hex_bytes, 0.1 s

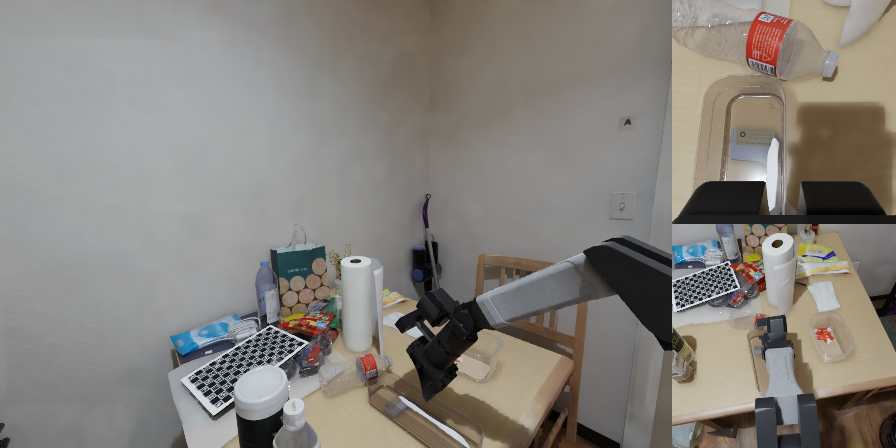R 186 477 535, -41 83 37, 75 8 66, 1. Camera 525, -1 14 99, 100 4 0

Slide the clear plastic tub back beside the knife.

8097EE8167FE7FB807FFF
